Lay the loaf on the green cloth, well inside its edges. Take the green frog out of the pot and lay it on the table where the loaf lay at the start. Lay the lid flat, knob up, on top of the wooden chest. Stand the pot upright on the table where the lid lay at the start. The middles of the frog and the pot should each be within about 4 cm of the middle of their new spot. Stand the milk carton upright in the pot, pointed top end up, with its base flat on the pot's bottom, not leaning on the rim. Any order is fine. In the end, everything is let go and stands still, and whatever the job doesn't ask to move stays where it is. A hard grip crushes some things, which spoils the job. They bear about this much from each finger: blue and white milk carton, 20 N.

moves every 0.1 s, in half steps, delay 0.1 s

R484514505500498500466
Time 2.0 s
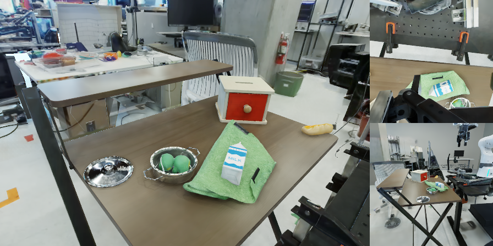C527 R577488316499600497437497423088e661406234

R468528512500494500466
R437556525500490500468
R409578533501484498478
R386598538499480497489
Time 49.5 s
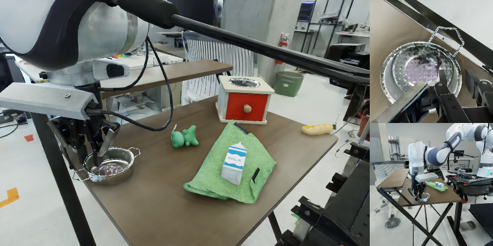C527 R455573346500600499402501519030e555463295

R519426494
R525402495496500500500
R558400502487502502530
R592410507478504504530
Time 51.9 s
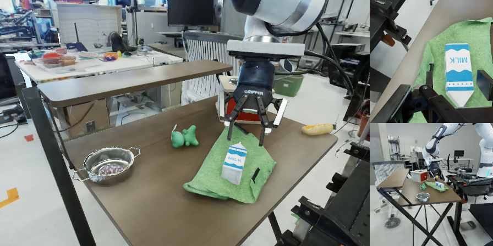C527 R534560349481577439406503533060e593425318

R484508525499502506500
R489508521
R494506515
R496502507
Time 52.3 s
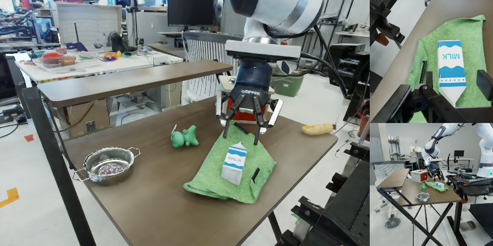C527 R532562352478577440406500534060e593427319

hold
R501496498
R504496497
R504496497
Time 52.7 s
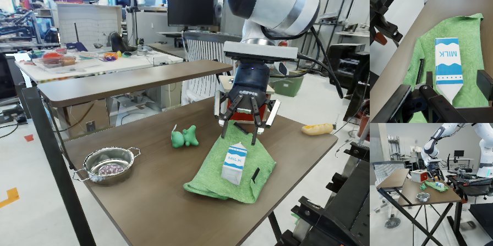C527 R531562352478576439406500534060e592428320

R504498497
R502498496
R502498496
R502498496
R502498496
R502498496
R501498498
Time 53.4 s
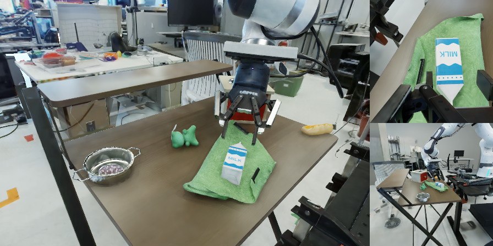C527 R531562352478576439406500534060e592428320

R503498499
R503498499
R503496499
R501496498
R501496498
R495512493
R491528488500502500500
R488540480
R486552479
R487556482
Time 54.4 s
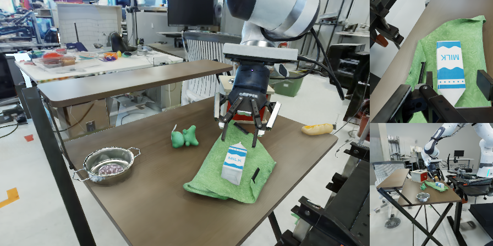C527 R531563350479576438406501534060e591428320

R491554484
R492546489
R491538491
R488532498
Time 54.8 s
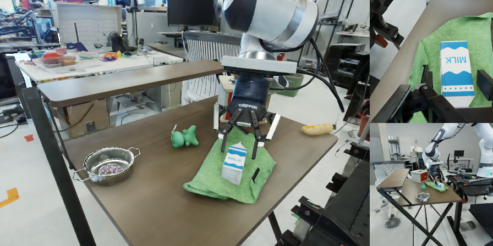C527 R531568347479576438406502534060e590430320

R484528500
R488524501
R492522498
R492522498
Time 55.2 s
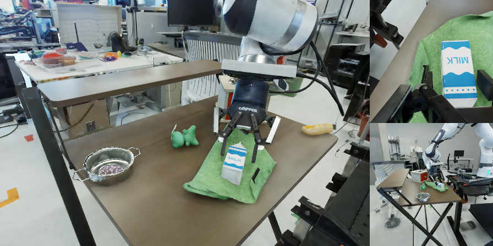C527 R531569346479576438406502534060e590430320

R492520498
R491520500
R490518501
R490518501
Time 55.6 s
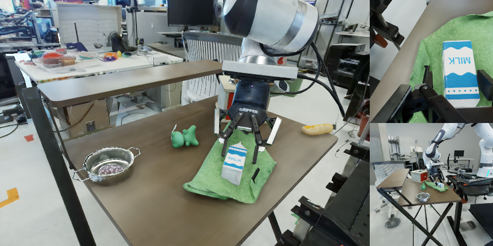C527 R532570346479576438406502534060e590430320

R490518501
R491516500
R495512502
R496506503
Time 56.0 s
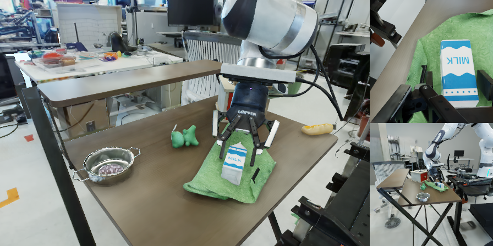C527 R530572346479576439406501534060e589431320

R500502504
R499498506
R498498504
R496498503
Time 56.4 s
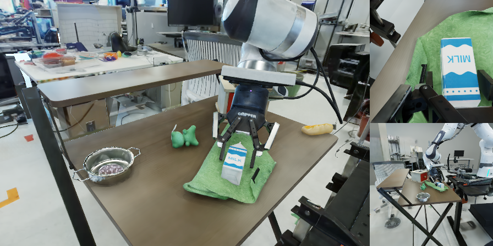C527 R531572346478576439406500535060e590431321

R495498502
R497498501
hold
hold
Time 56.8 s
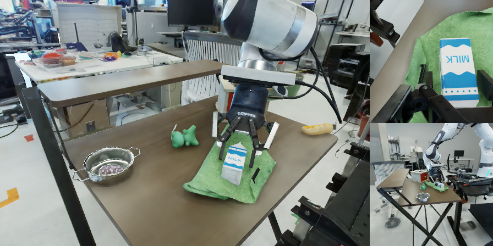C527 R530572346478576439406500535060e590431321

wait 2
R500500500501500498479
R500498500501500498479
R500500500501500498481
R500500500501500498492
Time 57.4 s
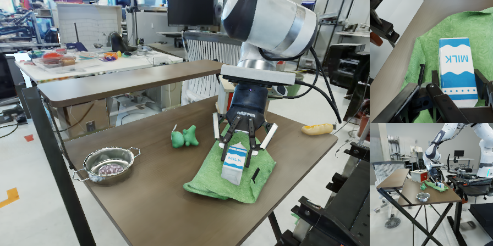C527 R530572346478576439406500535039e590431321

hold
hold
R507478495
R514456492
R511418492503500499500
